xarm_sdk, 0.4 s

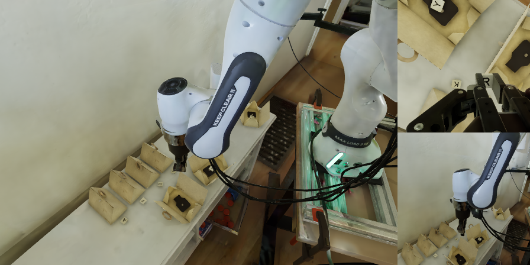R 474 183 112, 0 -1 -100, -16 99 -1, 17. Camera 298 571 764, 19 -64 -75, -96 -29 0
arm.set_servo_cartesian([474.1, 183.1, 111.8, -179.4, -0.2, -171.0])
arm.set_gripper_position(163)

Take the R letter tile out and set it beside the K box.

arm.set_servo_cartesian([492.4, 113.1, 128.1, -180.0, 0.1, -183.3])
arm.set_gripper_position(0)
